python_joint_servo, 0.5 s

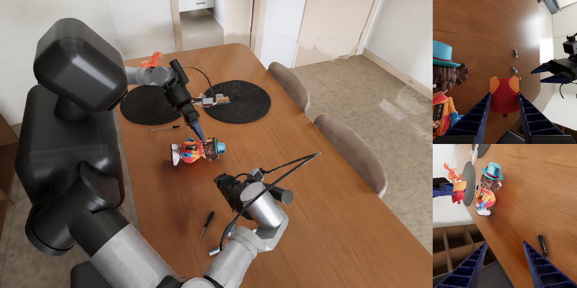R joints -42 -57 31 -96 -111 72 -85, 347 -83 168, -4 79 -61, 34 -57 -75, 61. L joints -15 65 -10 -116 100 57 64, 361 131 193, 29 -75 -59, -10 -64 76, 45. Camera 147 -581 931, 24 65 -72, 93 -36 -1
right.servo_j([-0.730, -0.995, 0.538, -1.672, -1.930, 1.252, -1.475])
right.gripper.move(0.061)
left.servo_j([-0.270, 1.129, -0.173, -2.033, 1.746, 0.989, 1.111])
left.gripper.move(0.045)

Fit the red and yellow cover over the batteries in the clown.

right.servo_j([-0.893, -1.034, 0.685, -1.837, -1.679, 1.335, -1.328])
right.gripper.move(0.062)
left.servo_j([-0.340, 1.289, -0.197, -2.109, 1.639, 1.107, 1.041])
left.gripper.move(0.035)
